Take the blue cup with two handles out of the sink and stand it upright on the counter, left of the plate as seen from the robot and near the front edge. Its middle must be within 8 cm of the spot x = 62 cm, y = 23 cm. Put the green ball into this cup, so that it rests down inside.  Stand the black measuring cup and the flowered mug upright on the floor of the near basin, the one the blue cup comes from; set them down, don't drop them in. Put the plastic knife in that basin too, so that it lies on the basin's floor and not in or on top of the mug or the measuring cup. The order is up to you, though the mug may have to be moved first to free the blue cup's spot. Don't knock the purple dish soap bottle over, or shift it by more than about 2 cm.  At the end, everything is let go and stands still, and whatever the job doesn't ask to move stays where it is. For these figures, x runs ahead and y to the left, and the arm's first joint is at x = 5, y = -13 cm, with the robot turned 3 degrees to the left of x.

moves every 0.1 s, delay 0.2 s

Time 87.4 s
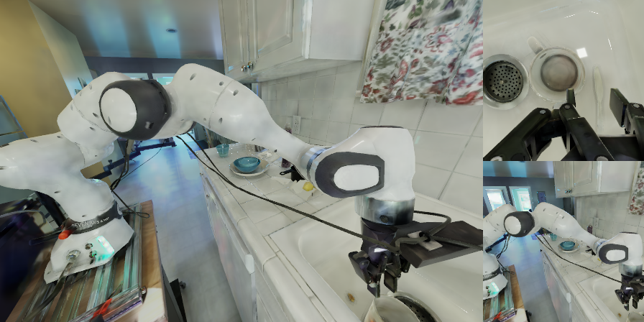C521 R569601304506597477401503485040e452502342

R465470548509527501500
R466473543508525501500
R468478537506522501500
R466484536506521501500
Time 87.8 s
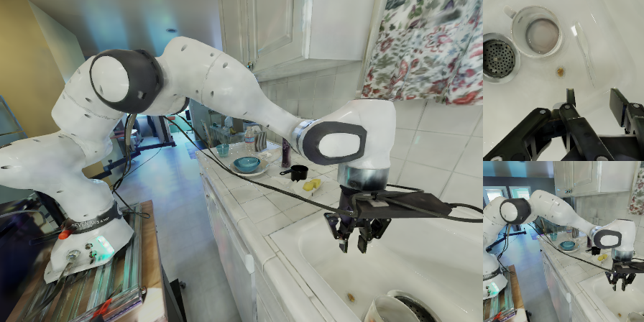C521 R562591321502599486401503510040e448490347

R464489536506521500500
R465493534505520499500
R468495536505520498500
R471496539505521497500
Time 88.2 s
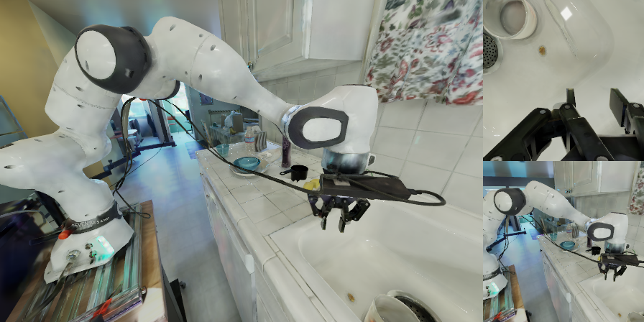C521 R554586332499600494404501528040e442481350

R474497538505520496500
R479495540504520495500
R484493541504520495500
R487492539504520495500
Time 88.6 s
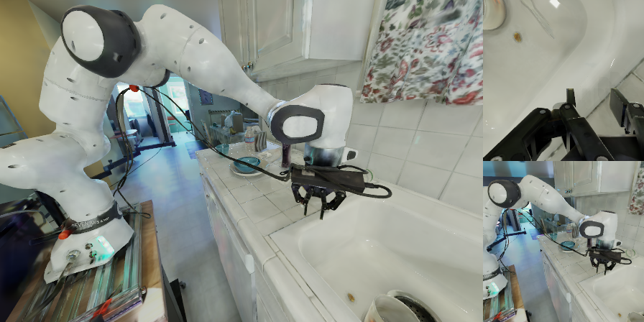C521 R547585344501600500411500545040e437473353

R492489540504520495500
R496488541504521494500
R499488538504520494500
R502487539504520494500
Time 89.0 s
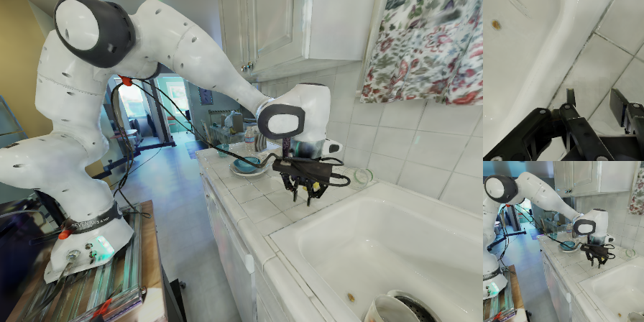C521 R544582359506600506421501562040e431468357

R504486540504521494500
R505486537503520494500
R507486539503520494500
R508485539503521493500
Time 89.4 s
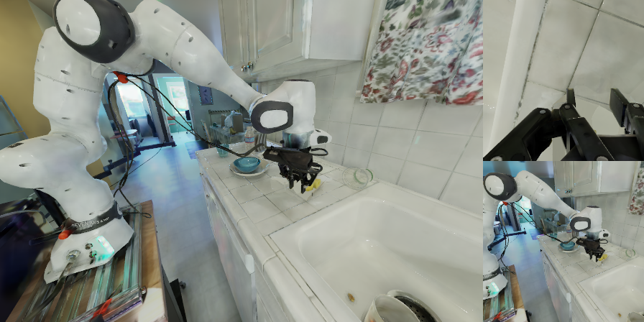C521 R544579371511599508432502573040e428466360

R508486537502520494500
R509486537502518494500
R510486537501516495500
R512486536500515495500
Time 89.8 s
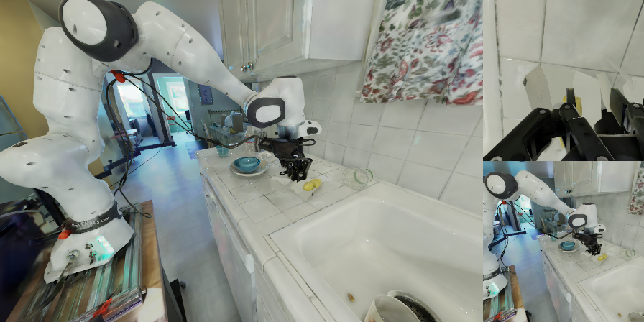C521 R546574384518598510446502584040e426464364

R515486537499511496500
R518486537498507497500
R520487535497505497500
R520493526496504499500
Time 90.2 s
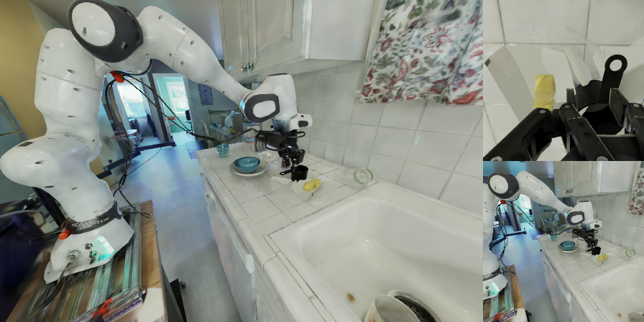C521 R547570398523597511455500589040e424464368

R519501521496503500500
R518506517496503500500
R518509514495503500500
R516510512495503501500
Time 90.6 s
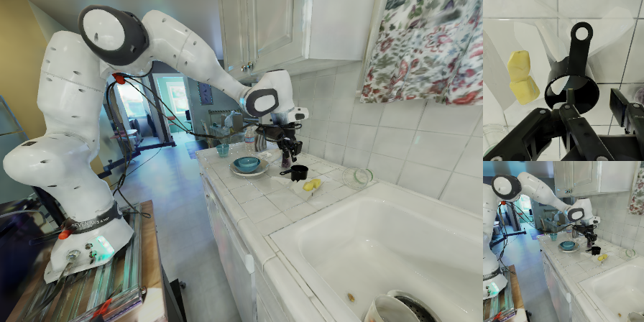C521 R549566409525596512457500590040e425466371

R515508510495503501500
R514507508496502501500
R513506506496502500500
R512506505496502500500
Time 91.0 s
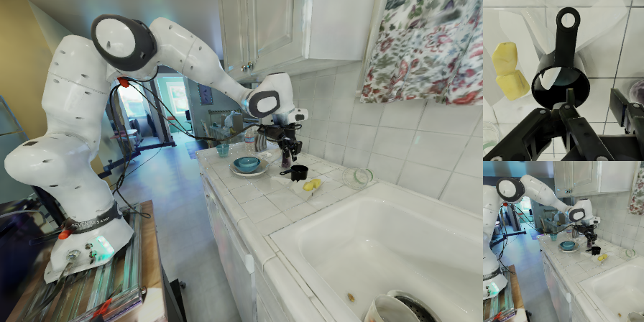C521 R551568414525596512457500590040e427468374

R512506506496503500500
R511505506496503501500
R510505504496503501500
R510505501495502501500
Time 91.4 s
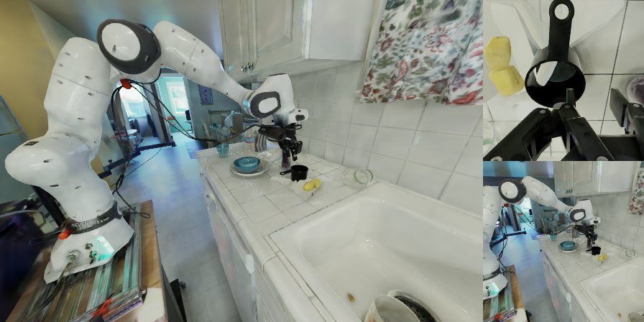C521 R552568416525596512457500590040e428470375

R509504498495502500500
R509504497496502500500
R508504497496503500500
R508504497496503500500
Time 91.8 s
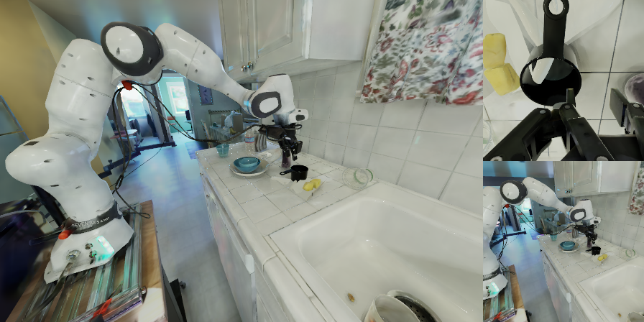C521 R553568417525596512457500590040e429471376

R507504497496502500500
R506503498
R504501499
hold
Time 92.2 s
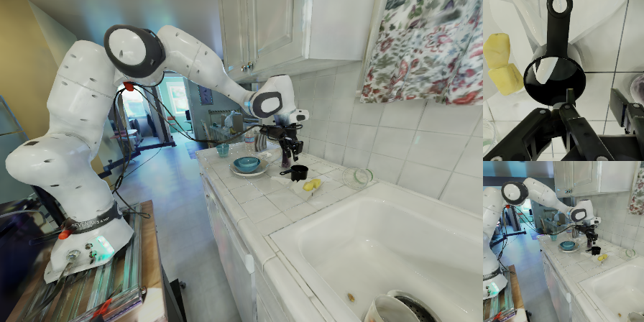C521 R554569417525596508458503591040e430472376

hold
R499499500
R498499500
R498500500
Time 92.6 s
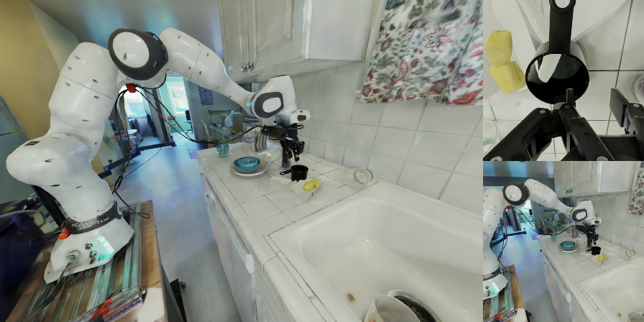C521 R555570417525597507459504591040e430473377

R498500500
R498500499
R498500499
R498500499
R498500499
R498500499
R498500499
R498500499
R498500499
R498499499
hold
R499498500
R499498500
R500513500
R501529500
R503537500
R507537502
R510533504
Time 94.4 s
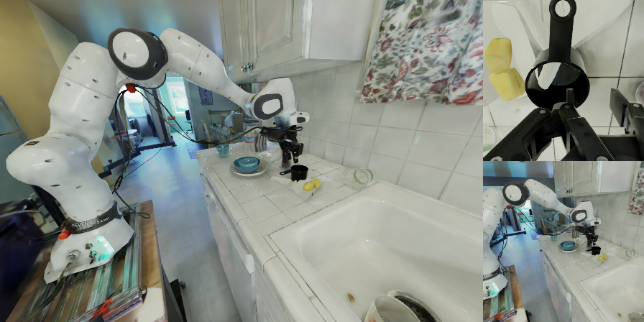C521 R554573416523597506459504591040e431473377

R511523505502500498492
R511515506502500498492
R510508506503500498461
R511505506503500497468
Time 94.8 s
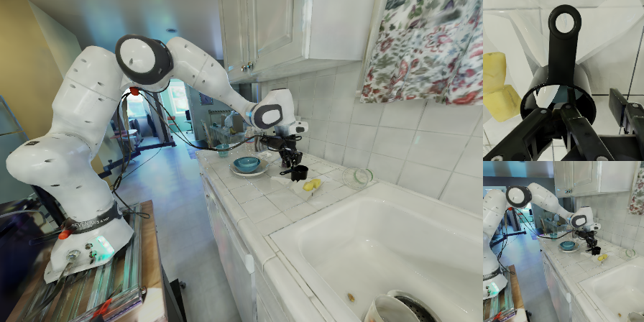C521 R553581415523597505459505591035e432476378

R511504507503500497470
R510505506503500498480
R509505506503500498490
R509505506503500498495
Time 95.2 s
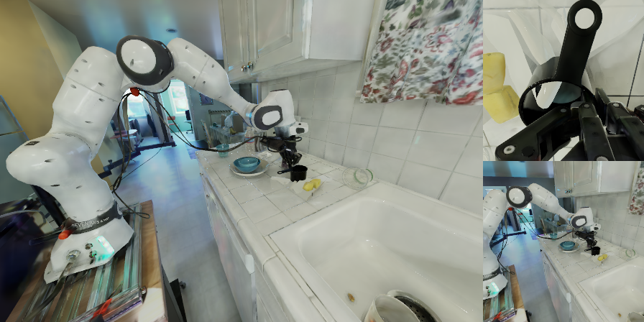C521 R553582415523597505459505591008e433476378

R509505505503500498495
R507505504502500499495
R505505503
R504505503
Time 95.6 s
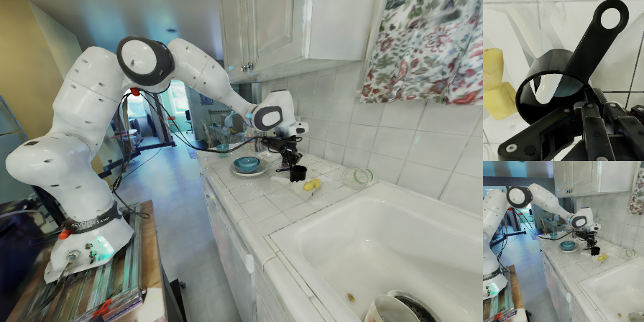C521 R555582416525597506459504591005e433477378

R503505502
R502505502
R501496501
R500488500
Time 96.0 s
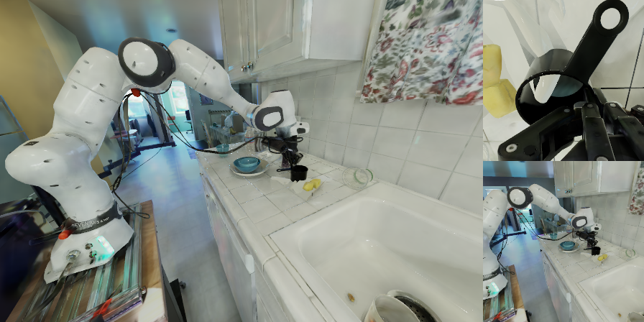C521 R556582416525597507460504592005e434477378

R498474495500496501495
R496459490500492501495
R495461489500493501495
R491466490500495502495
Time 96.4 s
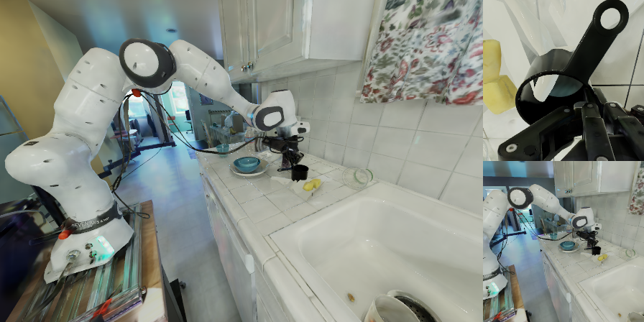C521 R557581416526596508458504591005e434477378

R488475494499498502495
R486482497499498503495
R486485498499499503495
R486486497499499503495
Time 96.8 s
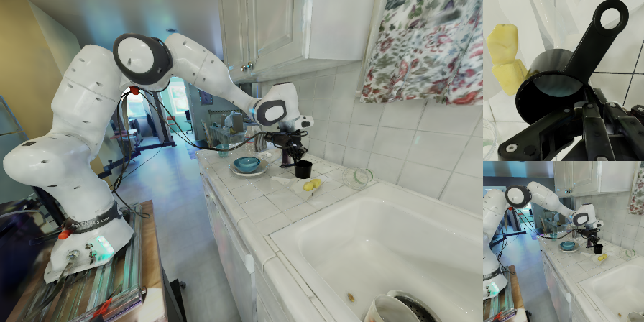C521 R559575414527596509455504589005e433476376

R489486497
R491489497
R493494497
R495499497
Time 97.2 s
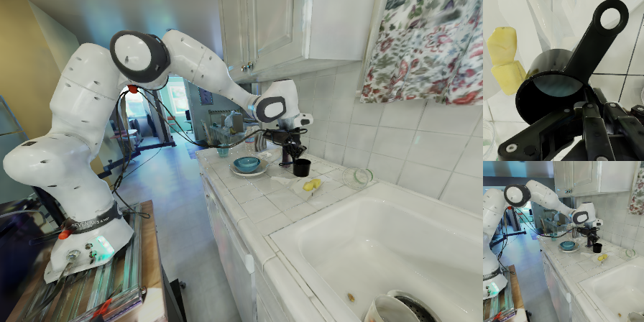C521 R557572415525596510454503589005e432474375

R498503498
R500504499
R502502500
R504500500
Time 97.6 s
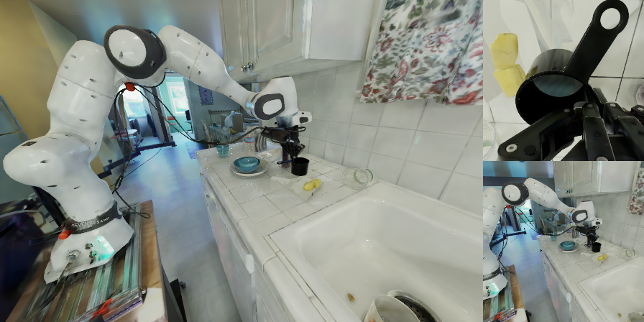C521 R554571414523597510454502589005e431472375

R505500499
R505500499
R505500499
R504500500
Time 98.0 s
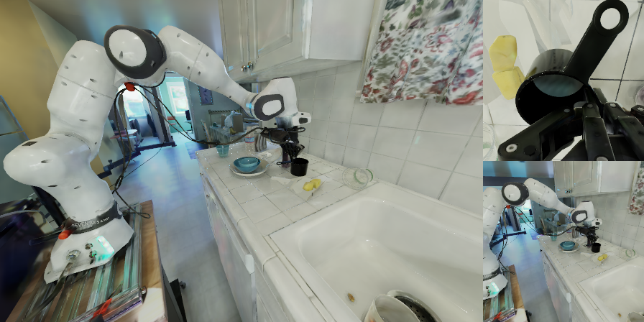C521 R554572414523597509454503589005e431472375

R504500501
R504500501
R504500501
R503500501
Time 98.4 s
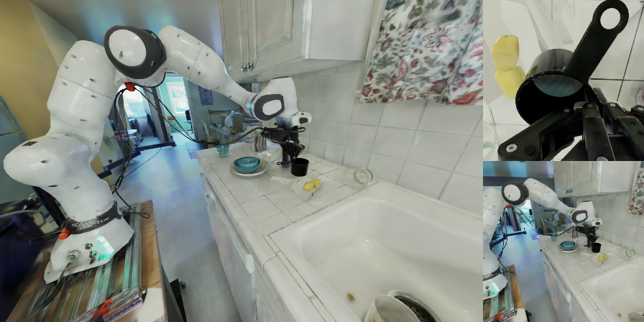C521 R554571414524597509454503589005e431472375

R503501501
R502501501
R502501501
R502501501
R502501500
R501501500
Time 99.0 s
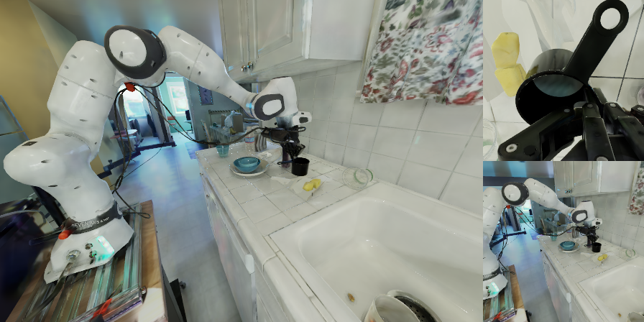C521 R555571414524597509454503589005e431472375

hold
hold
hold
hold
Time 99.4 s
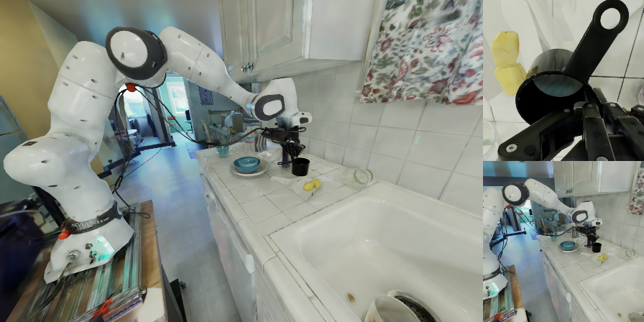C521 R555571414524597509454504589005e431473375

R497495486500497500495
R494490472500493500495
R492488467500492500495
R490485459501489501495
R487484456501488501495
R484483455502486502495
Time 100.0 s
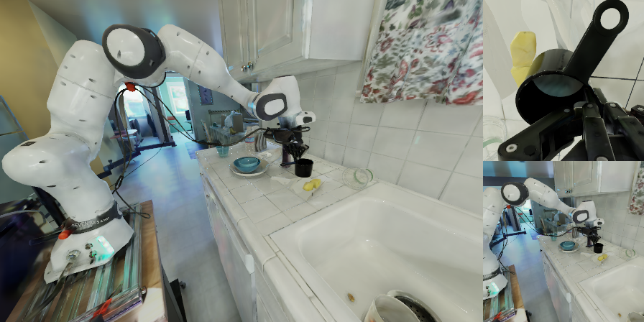C521 R557570406525596508450506586005e431472372

R482487469503489502495
R484489471504488503495
R486491471504487503495
R489492466504485503495
